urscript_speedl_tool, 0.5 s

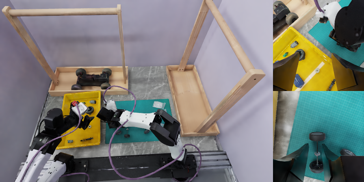R -131 919 390, -20 83 52, 93 -1 37, 28. L -251 746 369, 57 35 74, 73 19 -65, 66. Camera 972, 1 82 57, 100 -1 0

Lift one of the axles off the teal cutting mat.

speedl(in_tool([-0.012, 0.000, 0.017, 0.00, 0.00, 0.00]), a=5) # right
rq_move(172) # right
speedl(in_tool([0.000, 0.000, 0.000, 0.00, 0.00, 0.00]), a=5) # left
rq_move(60) # left
